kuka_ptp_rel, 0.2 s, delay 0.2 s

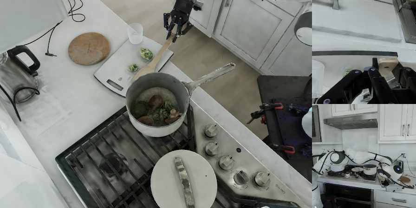R joints -21 45 -27 -72 59 95 -118, 653 -323 43, 33 56 -76, -85 53 2, 24. Camera 716 376 774, 0 -46 -89, -100 -1 0

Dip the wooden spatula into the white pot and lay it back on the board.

PTP_REL {A1 0.02, A2 0.10, A3 0.29, A4 -0.61, A5 0.08, A6 0.86, A7 -0.64}
GRIP(0.0)
